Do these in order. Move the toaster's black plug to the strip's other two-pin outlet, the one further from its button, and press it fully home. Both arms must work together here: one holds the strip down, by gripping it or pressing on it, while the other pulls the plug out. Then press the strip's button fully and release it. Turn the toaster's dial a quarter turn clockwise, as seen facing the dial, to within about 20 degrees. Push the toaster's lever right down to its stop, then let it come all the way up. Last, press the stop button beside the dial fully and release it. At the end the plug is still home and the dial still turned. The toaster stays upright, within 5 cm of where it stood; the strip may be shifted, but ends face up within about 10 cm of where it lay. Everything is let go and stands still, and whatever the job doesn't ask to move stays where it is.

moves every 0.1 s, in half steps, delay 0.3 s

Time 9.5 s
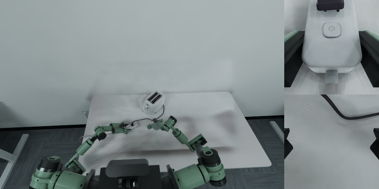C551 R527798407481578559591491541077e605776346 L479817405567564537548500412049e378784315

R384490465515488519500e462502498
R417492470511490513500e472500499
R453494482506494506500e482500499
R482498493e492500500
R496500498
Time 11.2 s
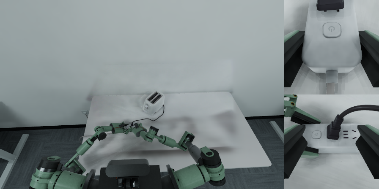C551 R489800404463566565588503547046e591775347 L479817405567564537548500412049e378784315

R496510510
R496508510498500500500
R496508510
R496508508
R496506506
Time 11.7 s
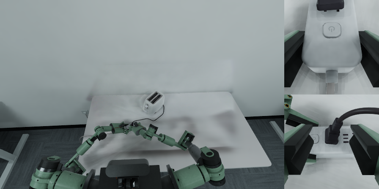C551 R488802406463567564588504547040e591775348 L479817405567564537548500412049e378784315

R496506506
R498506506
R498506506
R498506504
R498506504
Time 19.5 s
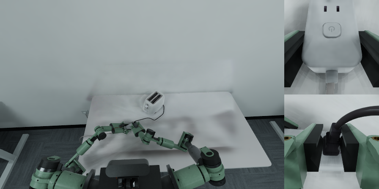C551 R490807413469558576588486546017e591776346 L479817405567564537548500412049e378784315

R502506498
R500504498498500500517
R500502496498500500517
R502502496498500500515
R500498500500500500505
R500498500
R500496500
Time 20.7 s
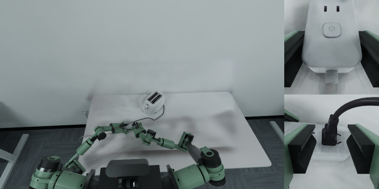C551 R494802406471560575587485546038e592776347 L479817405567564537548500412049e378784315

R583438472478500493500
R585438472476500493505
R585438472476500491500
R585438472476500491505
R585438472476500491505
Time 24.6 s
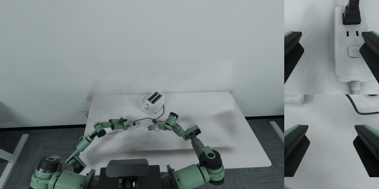C551 R532775391481585549586490550048e595762362 L477807412564564542549509413058e378782321

L500506504
L500506500
L500506500
L500506500
L498506502502500500500
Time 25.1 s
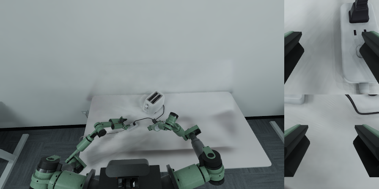C551 R532775391481585549586490550048e595762362 L477808414563564543549510413058e378782322

L498506502
L500506500
hold
L500504500
L498506500
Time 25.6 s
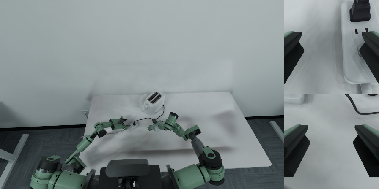C551 R532775391481585549586490550048e595762362 L477810414564564543549510413058e378782321

L498506498
L498504498
L498504500
L500506500
L500506500
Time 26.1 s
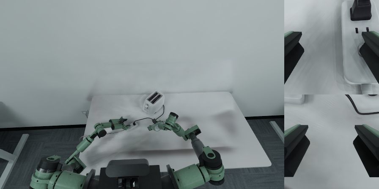C551 R532775391481585549586490550048e595762362 L477810414564563544549510413058e378782320

L498506498
L498504498
L498504498
L498504498
L500504498
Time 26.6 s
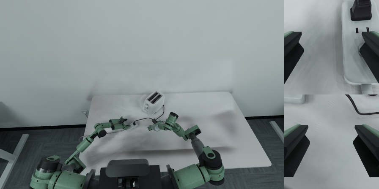C551 R532775391481585549586490550048e595762362 L477810415564563544549510414058e378782321

L498504500
L498504500
L500504498
L498504498
L487468519
L476434539
L488432547492496494500
L502436552483492485500
L518454537479490481495
L531464523477490477495
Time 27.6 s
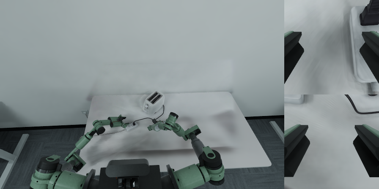C551 R532775391481585549586490550048e595762362 L474802420564564542550508414058e378779327

L535472518475490477494
L535472516475490479500
L533470518475488477500
L535470516477488477500
L535472516477490477493
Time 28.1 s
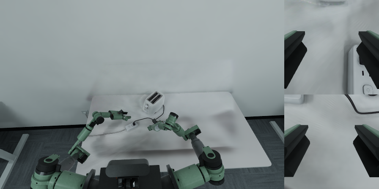C551 R532775391481585549586490550048e595762362 L480793427572560535557478421052e383774337

L535472518475490477493
L533472518475490479493
L533472516477490479500
L533470516477488477500
L535472516475488477500e511490513
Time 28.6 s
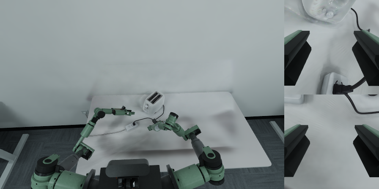C551 R532775391481585549586490550048e595762362 L489787431580551530557448436044e391771341

L535472518475490477494e507486516
L531472517477490477494
L518484511487494487500
L506496502
hold
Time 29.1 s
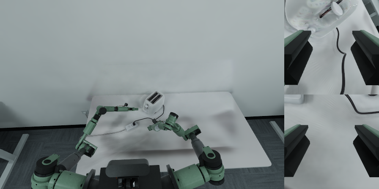C551 R532775391481585549586490550048e595762362 L498779436587540529549424457037e395769344

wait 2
L508508500e502498502
L528532505500504498500e506490510
L543560514500506496500e509480520
L543578524e513474527
L526584533498498500500e515472527
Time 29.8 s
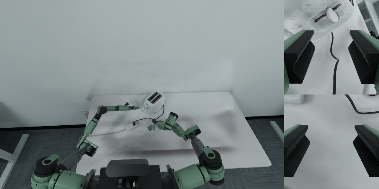C551 R532775391481585549586490550048e595762362 L501782437588539528547423458037e397768345

L510576537498494502500e513474523
L501548526500494502500e507484514
L502518510e504494506
hold
hold
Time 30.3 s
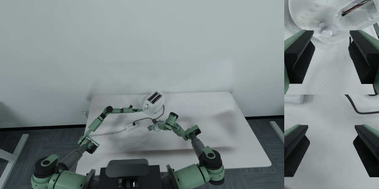C551 R532775391481585549586490550048e595762362 L507801444588539529548422459037e400763350

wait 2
L524514501502498498500e522498499
L572544497504496496500e564498493
L583550488502496496500e575496489
L541524490e536498494
L512504499
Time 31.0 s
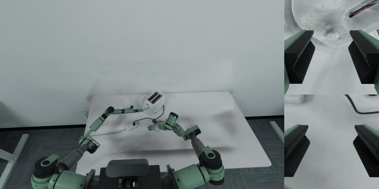C551 R532775391481585549586490550048e595762362 L514806444587537532548424457037e403762350

hold
hold
hold
hold
L502500502e500498502
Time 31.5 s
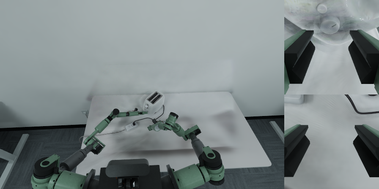C551 R532775391481585549586490550048e595762362 L520809442588537531547423458037e411761349

L504502506e502488510
L504502508e501486512
L502500506e500492508
hold
hold
hold
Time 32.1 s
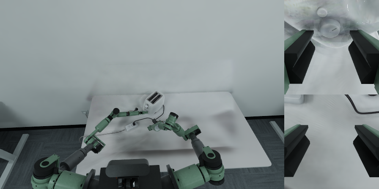C551 R532775391481585549586490550048e595762362 L521809444588536532547422458037e411760351

hold
L500500500500500500477
L500500500500500500477
L500500500500500500485
L500500500500500500494
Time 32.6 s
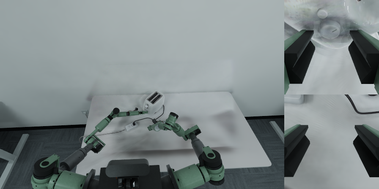C551 R532775391481585549586490550048e595762362 L521809444588536532547422458029e411759351

L500500500500500500493
L500500500500500500493
L498502502504502508490
L496502500509504516504
L496502500513508525500
L496502502517510531500
L496500504516510535490
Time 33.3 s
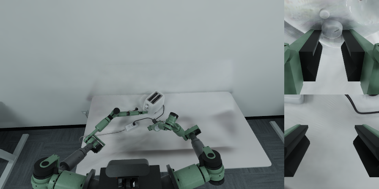C551 R532775391481585549586490550048e595762362 L520809444586540531551427455021e411758352

L496498502516510535490
L496498502519506531504e489474520
L496500502521504529500e487480515
L496502502523502529500
L498498502525502527490
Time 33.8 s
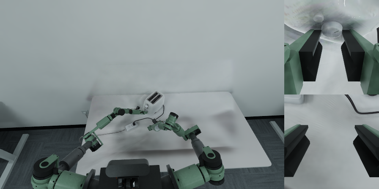C551 R532775391481585549586490550048e595762362 L519810444573559533565451442021e410754356

L498498500523502525490
L496500500521500523504
L498500500517500517500
L500500500511502513500e500490506
L500500500506502506514e496488510
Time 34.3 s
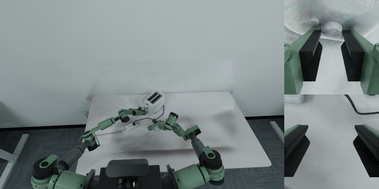C551 R532775391481585549586490550048e595762362 L518810445558568545573481435021e409752357

L500498502502500502514
L498500502502500502511
hold
hold
hold
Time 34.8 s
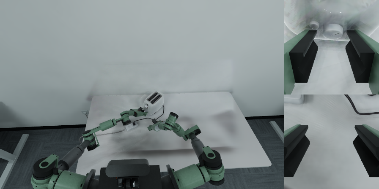C551 R532775391481585549586490550048e595762362 L518809445554568549574488434032e409751358

hold
L498500498492500492500
L496502496485500483500
L494502496485500483500
L494502494483500481500
L496500496481500479500
L496500498487498485500
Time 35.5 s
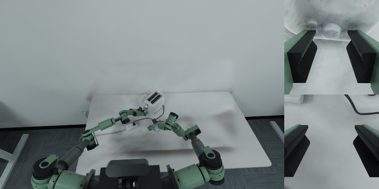C551 R532775391481585549586490550048e595762362 L518809444560567543572478434032e407751358

L498500498485498483500
L498502498479500477500e492494506
L502502496479496471500e490506498
L502500498483492467500
L502504500485492469500
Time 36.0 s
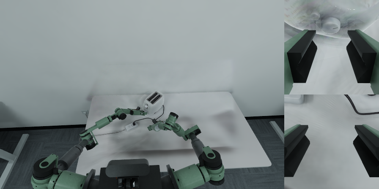C551 R532775391481585549586490550048e595762362 L517811442572562532566455440032e404752358

L504506500487492473500
L506502500489494479500
L504502500487492477500
L504498502487490473500
L504502498489494479500
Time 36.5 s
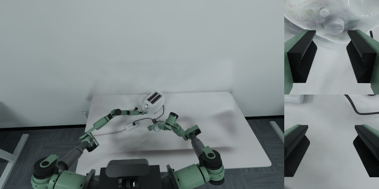C551 R532775391481585549586490550048e595762362 L518810444583545531555433450032e404756355

L502498498494498494500
L502492500
L500496500
hold
hold
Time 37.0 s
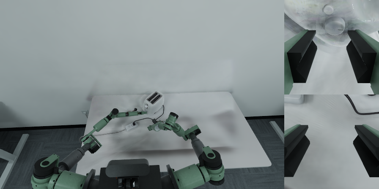C551 R532775391481585549586490550048e595762362 L519809443588536532547422458032e406759352

hold
L502500500e502496504
L506500504e504486510
L504500506e503484512
L502498504e502492506
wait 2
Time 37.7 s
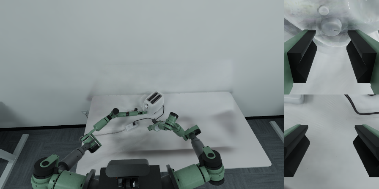C551 R532775391481585549586490550048e595762362 L520809443588536532547423458032e406758353

hold
hold
L500500500500500500481
L500500500500500500481
L500500500500500500488
L500500500500500500494
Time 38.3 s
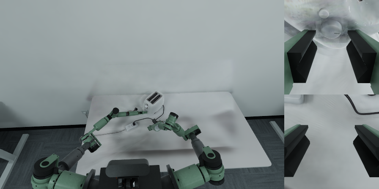C551 R532775391481585549586490550048e595762362 L519809444588536532547423458026e406757354

L500498500500500500494
L500500500500500500494
L498502500504502508504
L498502500507506514500
L498502500513508525500
L498500502517510531490
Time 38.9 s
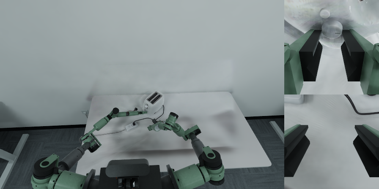C551 R532775391481585549586490550048e595762362 L519810444587538532549424457021e406755355

L496500502517510533490
L496496504515508531504
L496496504519506531500
L496498502521506531500
L498498500521504527490
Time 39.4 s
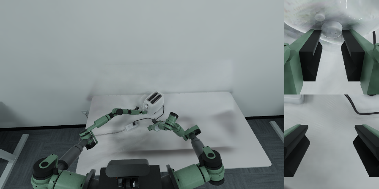C551 R532775391481585549586490550048e595762362 L519810444577555531562444445021e404749360

L498498502523500525490
L496498502523502523504e500486508
L498498502521502521500e504490506
L498498502517502517500
L498498500513500513500
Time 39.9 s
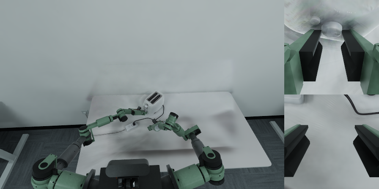C551 R532775391481585549586490550048e595762362 L518810444562566542572472437021e403744363

L500500500506500508514
L500500500502500502514
L500498500500500500511
hold
hold
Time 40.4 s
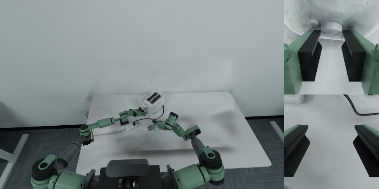C551 R532775391481585549586490550048e595762362 L517809445555568548574486434030e404743363

hold
hold
L488478491508500498508
L475458483516500497508
L477456487522498497511
L486458491526498497507
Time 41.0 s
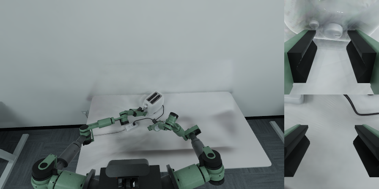C551 R532775391481585549586490550048e595762362 L517807444557566549573487433034e402744363

L492458490526500497510
L494458490526498497508
L494478496516498499506
L498498496
hold
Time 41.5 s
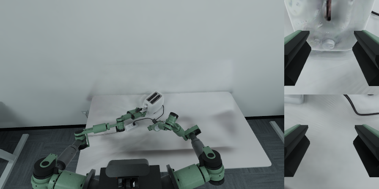C551 R532775391481585549586490550048e595762362 L513795441557551564574500433048e394752358

hold
hold
L521464489500516500496
L541430478500530500500
L540430492500524498500
L534450506500516500500
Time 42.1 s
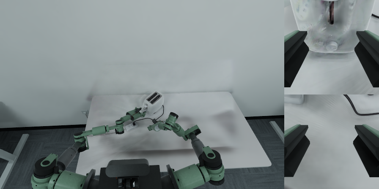C551 R532775391481585549586490550048e595762362 L515793439560551561571501430049e392752358

L525468513500508500500
L519480519
L513500513
L512512507
L506520502
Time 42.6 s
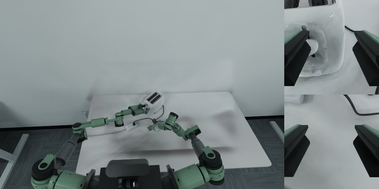C551 R532775391481585549586490550048e595762362 L522780441568550554561501421045e393740366

L502524500
L500526500
L500524498
L500518498
L500516498
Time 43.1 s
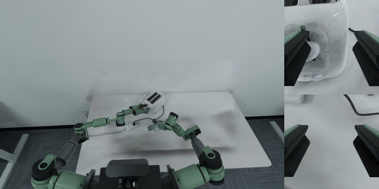C551 R532775391481585549586490550048e595762362 L524784442569549553561501421045e395741366

L500518500
L500518500
L500516498
L500516498
L500516498
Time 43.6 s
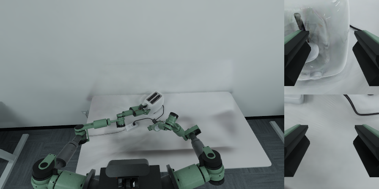C551 R532775391481585549586490550048e595762362 L524788442569549553561501421045e396743364

L500514500
L500512500
L500510498
L500510498
L500510498
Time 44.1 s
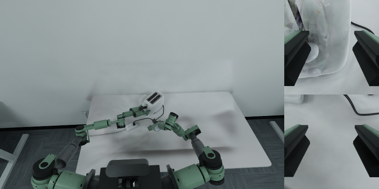C551 R532775391481585549586490550048e595762362 L524792442569549553561501421045e396745363

L498510500
L500508500
L500506500
L500506498e504510492
L500506498e504512492
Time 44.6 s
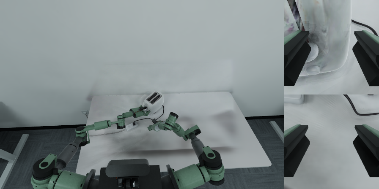C551 R532775391481585549586490550048e595762362 L524794442569549553561501421045e397746362

L500506500
L500508500
L500506498
L500506498
L500506500
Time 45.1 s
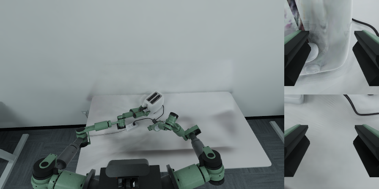C551 R532775391481585549586490550048e595762362 L524795442569549553561501421045e397748361

L500506500
L500506500
L498508500
L498506498
L500504498
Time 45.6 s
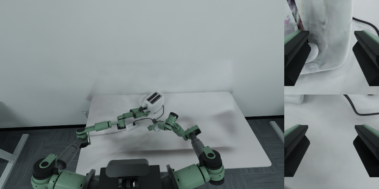C551 R532775391481585549586490550048e595762362 L524796442569549553561501421045e397748361

hold
hold
hold
L500474500
L500446500
L500436500
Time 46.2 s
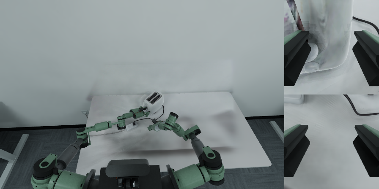C551 R532775391481585549586490550048e595762362 L524796442569549553561502420045e397748361

L498432502
L490452494
L485470485
L481490483
L481502483
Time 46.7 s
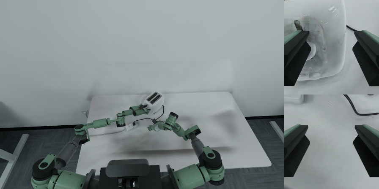C551 R532775391481585549586490550048e595762362 L524782441569549553561501420045e394743364

L483510485
L484516489498498500500
L490522496496496500500e497522486
L494526500
L496526502496498498500
